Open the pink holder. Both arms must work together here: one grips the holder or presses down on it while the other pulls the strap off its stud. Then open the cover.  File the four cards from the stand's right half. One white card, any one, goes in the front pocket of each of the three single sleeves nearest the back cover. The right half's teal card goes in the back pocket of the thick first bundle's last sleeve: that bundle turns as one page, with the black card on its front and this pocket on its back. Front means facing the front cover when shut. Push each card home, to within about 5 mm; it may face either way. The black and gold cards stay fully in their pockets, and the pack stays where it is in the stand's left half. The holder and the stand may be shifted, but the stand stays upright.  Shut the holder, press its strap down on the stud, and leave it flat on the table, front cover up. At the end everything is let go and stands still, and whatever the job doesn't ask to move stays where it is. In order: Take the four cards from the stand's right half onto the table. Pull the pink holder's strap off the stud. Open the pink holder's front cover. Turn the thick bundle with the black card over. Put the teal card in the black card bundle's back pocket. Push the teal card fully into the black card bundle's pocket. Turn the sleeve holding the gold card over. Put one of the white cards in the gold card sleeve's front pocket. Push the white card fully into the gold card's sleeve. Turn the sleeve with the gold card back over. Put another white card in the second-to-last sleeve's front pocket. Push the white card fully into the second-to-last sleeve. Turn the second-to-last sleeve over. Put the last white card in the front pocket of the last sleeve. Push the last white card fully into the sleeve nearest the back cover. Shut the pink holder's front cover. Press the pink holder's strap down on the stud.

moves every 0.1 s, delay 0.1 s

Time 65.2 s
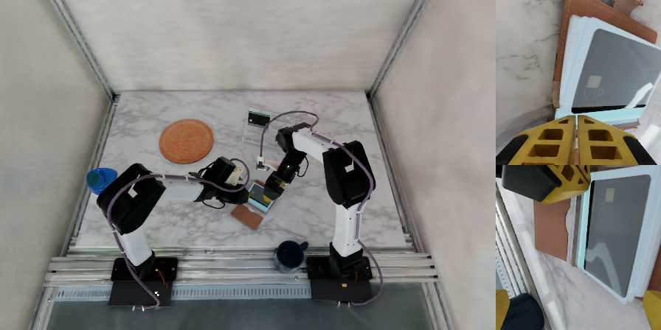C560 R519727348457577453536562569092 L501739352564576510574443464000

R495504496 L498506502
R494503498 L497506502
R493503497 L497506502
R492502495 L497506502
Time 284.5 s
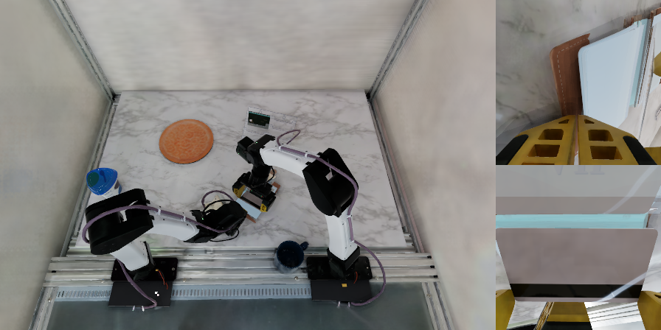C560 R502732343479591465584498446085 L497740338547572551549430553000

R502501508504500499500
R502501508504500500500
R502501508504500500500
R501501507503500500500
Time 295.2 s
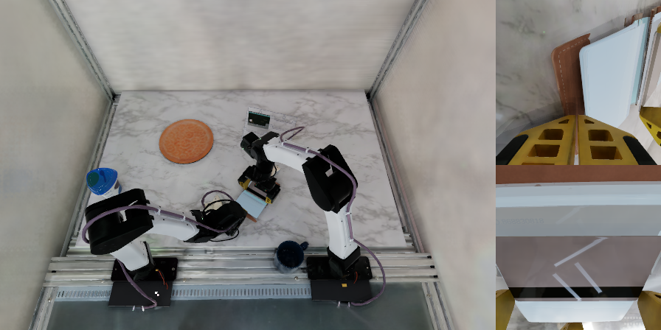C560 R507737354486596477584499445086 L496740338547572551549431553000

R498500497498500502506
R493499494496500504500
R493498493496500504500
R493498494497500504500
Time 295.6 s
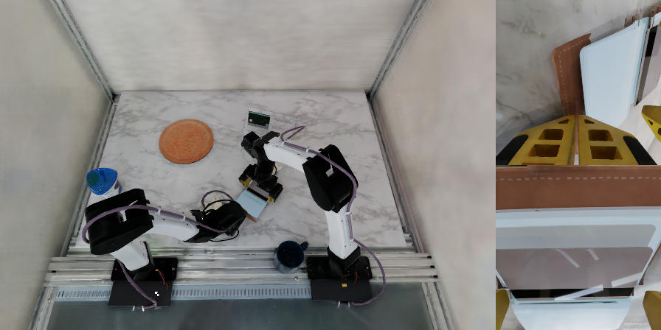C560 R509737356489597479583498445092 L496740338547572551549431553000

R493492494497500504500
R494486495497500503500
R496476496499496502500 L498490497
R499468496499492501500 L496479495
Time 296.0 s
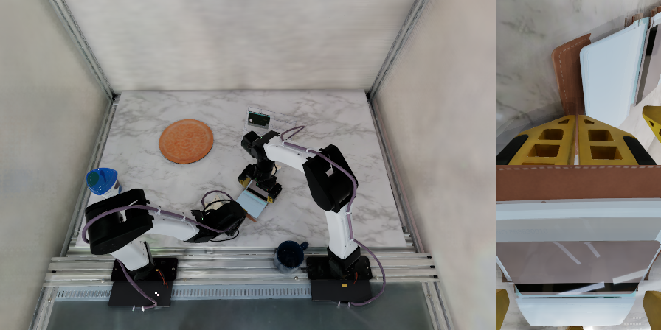C560 R508736356486597478583499445092 L496740338547572551549431553000

R503472494500484501500 L492472500501506502500
R506478493502476500500 L493465509504511500500
R509486492504466500500 L500460519508518497500
R510489494506460500500 L505458527511523494500
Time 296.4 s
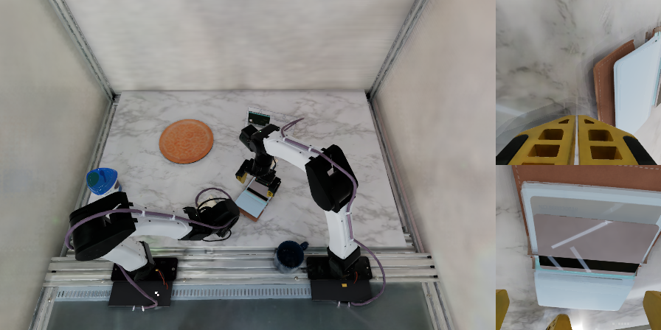C560 R507730357486597479590503456092 L488739336540580544559440554000

R510491498507455500500 L509458528512527494500
R510493499508453499500 L511457529513529493500
R509494500509451499500 L514453530515531492500
R509497499509450499500 L518447534517532490500
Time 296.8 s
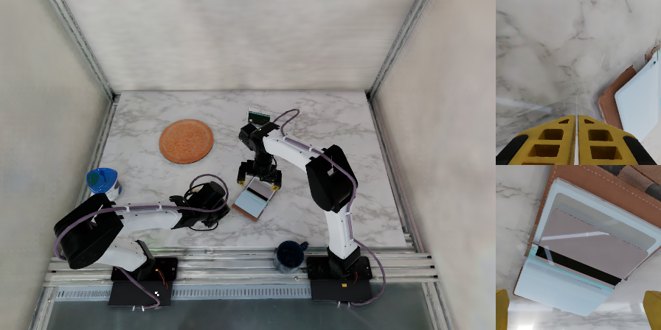C560 R508729358492598482599507492092 L480738341542584533573446543000

R509497499509450499500 L519444537519532490500
R509498500509450499500 L517444538520532490500
R509498501510450500500 L513447538520532492500
R508498501511450501500 L510451538519532493500
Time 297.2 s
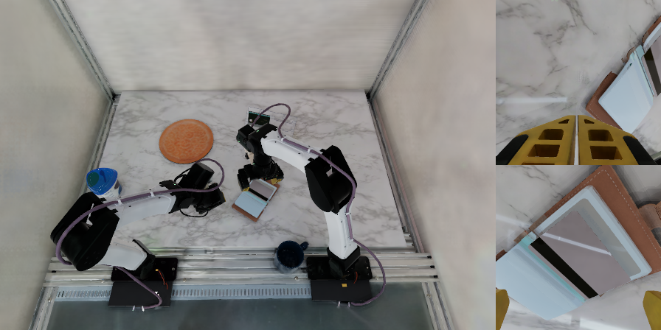C560 R510730359499599486593506536092 L478732347550584523581446522000

R506496503512450502500 L508456537519532494500
R503492506513450504500 L506460536518532495500
R500489507512463504500 L510466529517525494500
R499488505509476503500 L514470523516517493500
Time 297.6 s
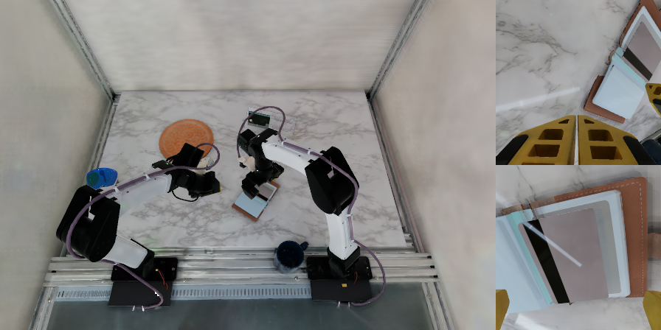C560 R513732359502600491569505572092 L475725354554583513584446498000

R498489503507486502500 L516474519515511493500
R498490501506491502500 L516474522515506492500
R498490500505494502500 L517473526515504491500
R499490499505495502500 L518472527515503491500
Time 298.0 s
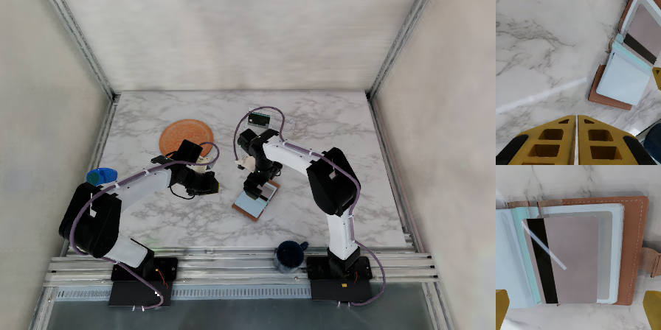C560 R513732360502600495559503581092 L474725352554584507584447489000

R498490499504497501500 L517474527514502491500
R499493500503498501500 L513479523513500493500
R499498500 L510486519511500494500
L508489515509499495500
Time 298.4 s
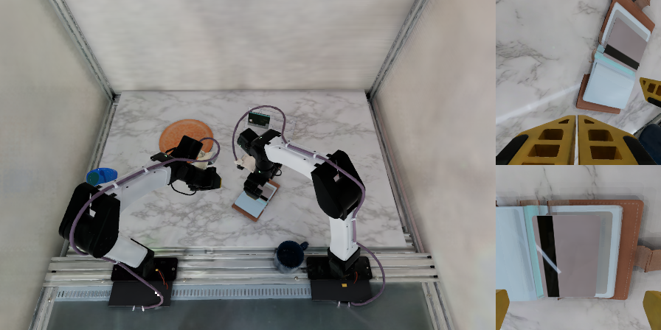C560 R512729360500600499555501583092 L477721356558581511581444484000

R501502500 L506491513507499496500
L505492509505499497500
L503495506503499498500
L501496503
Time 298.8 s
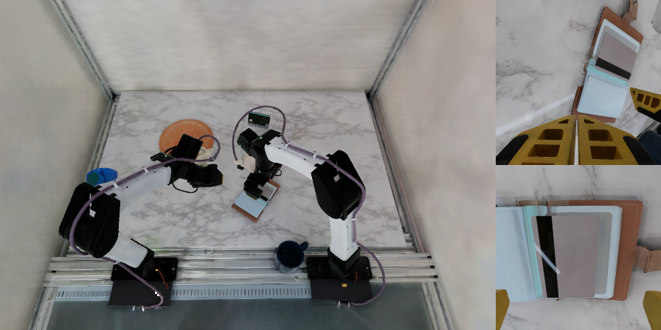C560 R512729360500600499555500583092 L478719359560578515580442481000

L500498501
hold
hold
hold
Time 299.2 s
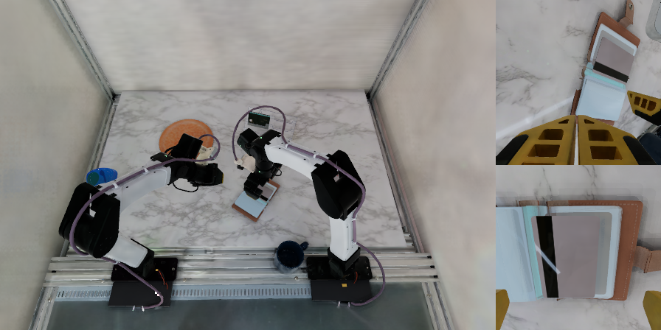C560 R512729360500600499555500583092 L479719359561578516579442480000

R500508500499500500492
R499514501499500500492
R499514501499499500495
R498515502499499500493
R499517502499499500493
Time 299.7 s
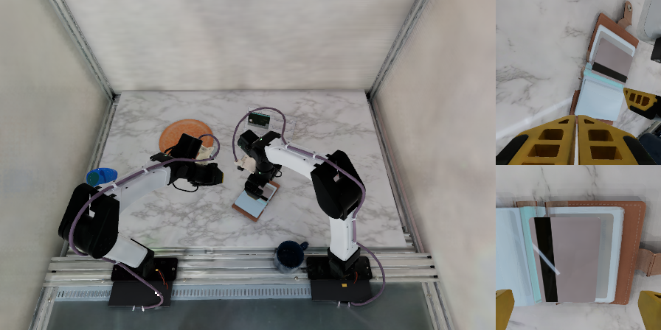C560 R512731360500600500555500583084 L479718360561577517579442481000

R499519502
R500518501
R499518501
R500520500497499499500
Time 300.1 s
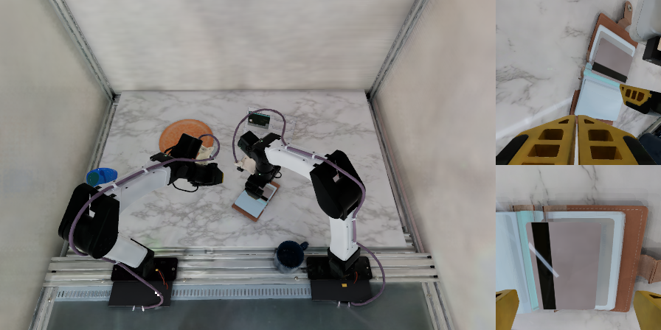C560 R512732361499600501555500584079 L479718360561577517579442481000

R500521499496499498500
R500522498496499498500
R500519498496499498500
R501516498497500499500
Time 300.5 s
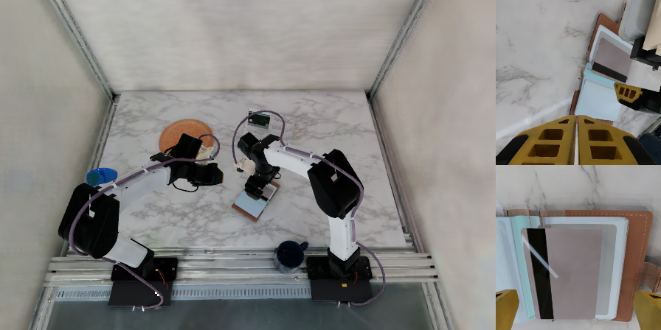C560 R512735361499600501554500584079 L479718360561577517579442481000

R501513498497500499500
R501513498497500499500
R500511498497500499500
R500511498497500499500
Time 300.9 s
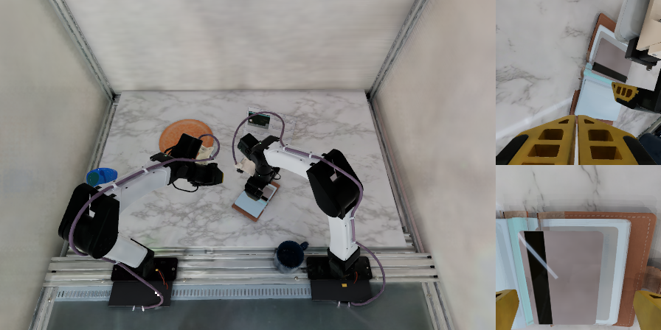C560 R512736361499600501554500584079 L479718360561577517579442481000

R501510498497500498500
R501507498
R500503499
hold
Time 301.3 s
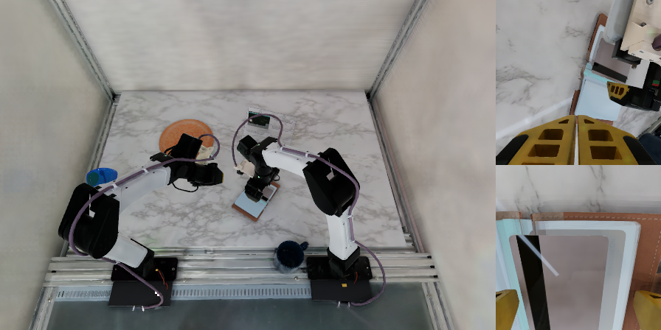C560 R512739361501600499554501584079 L479718360561577517579442481000

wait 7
R499498500500500500495
R499498501500500501495
R500498501500500500495
R500498500500500500495
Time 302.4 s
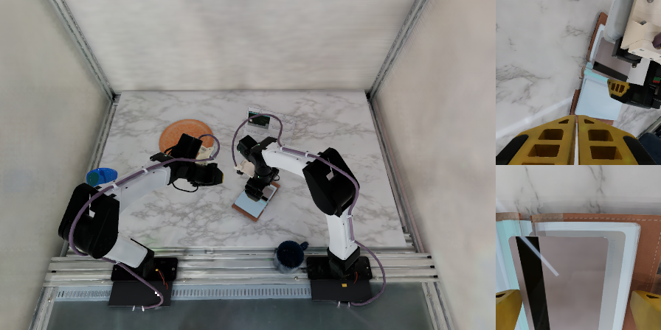C560 R512739361501600499554501584074 L479719359561578516579442481000

R500499500500500500495
R501499499499500500495
R501500499499500500495
R501500500500500500495
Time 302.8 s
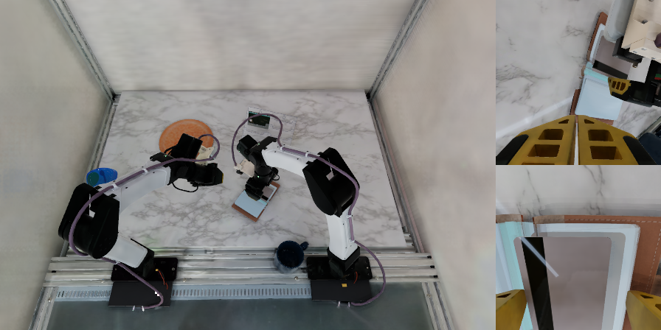C560 R512738361500600499554501584067 L479719359561578516579442481000

R502500500500500500495
R502500500500500500495
R502500500500500500495
R501500500500500500495
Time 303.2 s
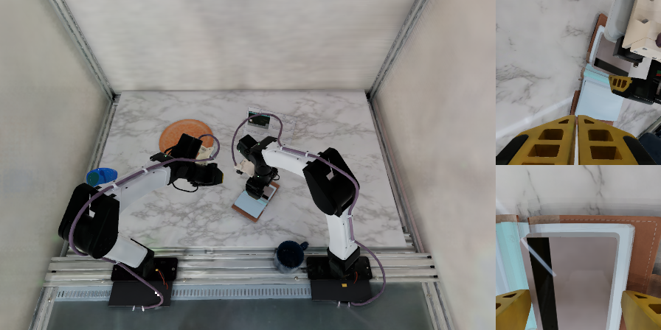C560 R512738361500600499554501584061 L479719359561578516579442481000

R501500499500500500495
R501500499500500500495
R501500499500500500495
R501500499500500500495
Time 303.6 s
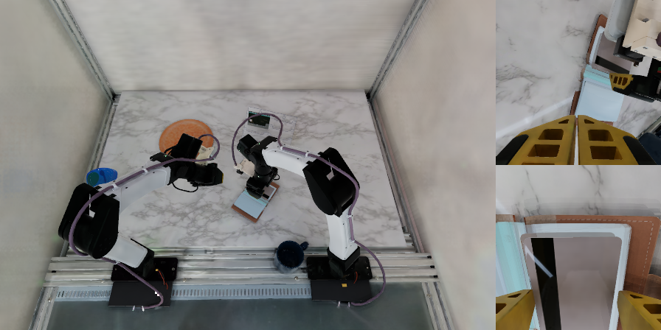C560 R512738361500600499554501584056 L479719359561578516579442481000

R501500499500500500505
R501500499500500500505
hold
hold
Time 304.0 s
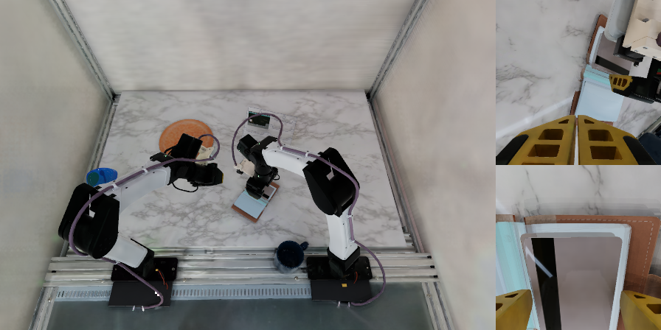C560 R512738361500600499554501584060 L479719359561578516579442481000

hold
hold
R501500499500500500506
R500500500500500500506
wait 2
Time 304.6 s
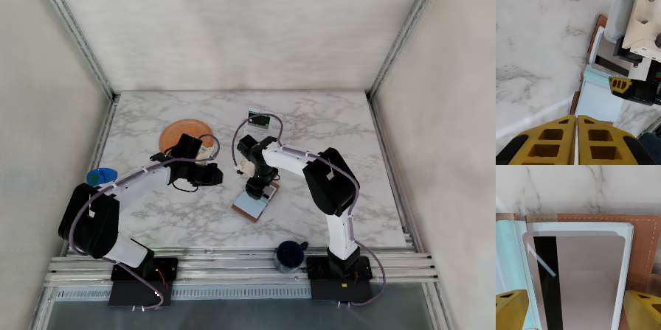C560 R512738361500600499554501584065 L479719359561578516579442481000

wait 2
R500497500
R500494501
R501492502503500498500
R502490503506500495500
R503488504511500493500
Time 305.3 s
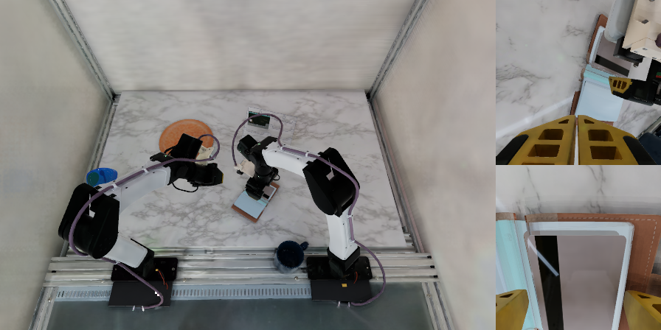C560 R512738361501600499554501584065 L479719359561578516579442481000

R504487507515500490500
R502490505513500493500
R500493506510501496500
R500495508508502498500
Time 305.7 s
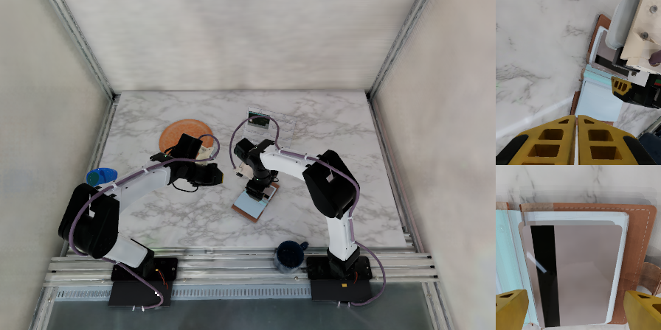C560 R514738360508599505552491585065 L479719359561578516579442481000

R498494509507502500500
R496493509507502501500
R495493508506502501500
R495493508506502502500
